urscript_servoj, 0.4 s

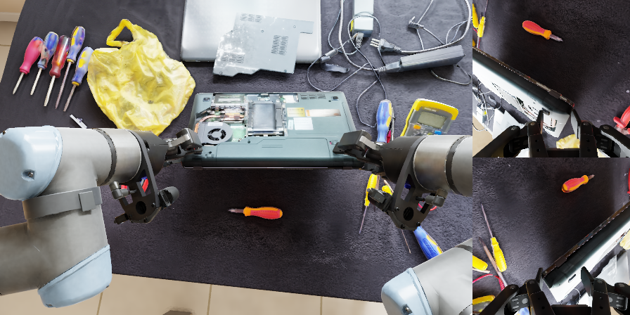R joints -60 -94 -137 -10 102 -125, 462 -126 109, 30 42 -86, 29 81 50, 60. L joints -74 -83 -142 -30 64 167, 442 174 117, 36 -35 -87, -34 81 -47, 45. Camera 257 38 702, 30 7 -95, 10 -99 -4
servoj([-1.0475, -1.6389, -2.3941, -0.1745, 1.7813, -2.1867]) # right
rq_move(81) # right
servoj([-1.2859, -1.4401, -2.4709, -0.5250, 1.1178, 2.9095]) # left
rq_move(123) # left

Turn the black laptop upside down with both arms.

servoj([-1.0312, -1.6533, -2.4323, -0.0934, 1.7777, -2.1857]) # right
rq_move(191) # right
servoj([-1.2742, -1.4437, -2.5203, -0.4435, 1.0951, 2.9338]) # left
rq_move(241) # left
